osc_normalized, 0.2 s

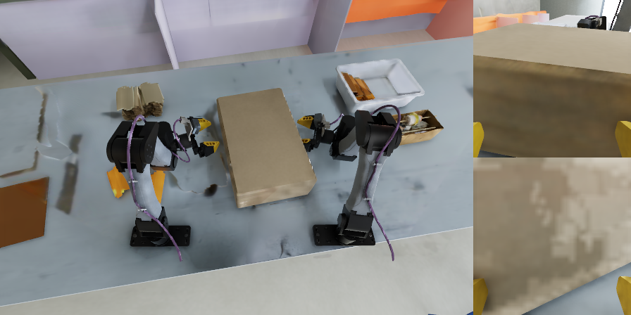R 401 -199 61, 27 96 -3, 96 -27 -2, 92. L 356 143 114, 35 -93 -4, -93 -36 4, 93. Camera -189 40 879, 50 1 -87, 0 -100 -1

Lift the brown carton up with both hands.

[0.000, 0.000, 0.000, 0.000, 0.000, 0.000, -1.00, 0.003, 0.001, 0.012, 0.002, -0.007, -0.003, -1.00]
